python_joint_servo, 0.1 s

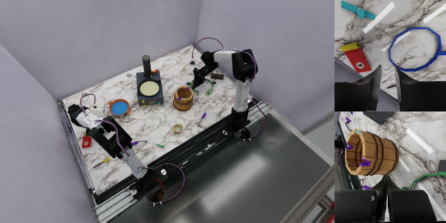R joints -10 112 77 -57 -60 -48, 348 -228 87, 14 85 -50, 65 -46 -61, 0. L joints 19 110 83 -53 13 52, 358 421 57, 22 -15 -96, -56 -83 0, 29. Camera -183 311 940, 45 -29 -85, -54 -84 0
right.servo_j([-0.181, 1.949, 1.348, -0.998, -1.041, -0.832])
right.gripper.move(0.000)
left.servo_j([0.325, 1.920, 1.449, -0.931, 0.222, 0.906])
left.gripper.move(0.029)

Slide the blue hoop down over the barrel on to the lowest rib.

left.servo_j([0.307, 1.952, 1.415, -0.874, 0.216, 0.888])
left.gripper.move(0.030)
